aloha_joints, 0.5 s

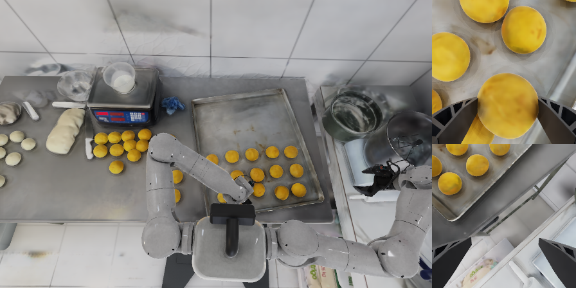R joints -24 10 22 -63 29 1 89, 284 -607 155, 27 34 -90, 79 -61 0, 89. L joints -7 -79 16 -127 -158 18 69, 202 -71 53, 13 -15 -98, -74 -67 0, 72. Camera -14 49 1135, 41 1 -91, 5 -100 1
[-0.127, -1.372, 0.285, -2.223, -2.759, 0.307, 1.203, 0.80, -0.413, 0.180, 0.376, -1.101, 0.512, 0.022, 1.560, 0.99]

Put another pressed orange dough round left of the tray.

[-0.184, -1.352, 0.218, -2.239, -2.841, 0.329, 1.229, 0.78, -0.413, 0.180, 0.376, -1.101, 0.512, 0.022, 1.560, 1.00]
